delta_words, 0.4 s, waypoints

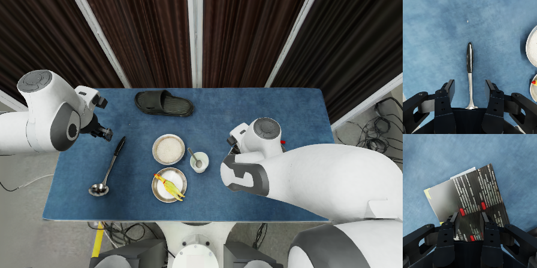R 169 848 223, 0 100 0, 80 0 60, 32. L -353 714 278, 0 100 0, 95 0 -31, 45. Camera 893, 0 93 37, 100 0 0

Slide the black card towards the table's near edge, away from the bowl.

R down 22 away 7 tipaway 0 open 1 L right 0 tipaway 0 open 1
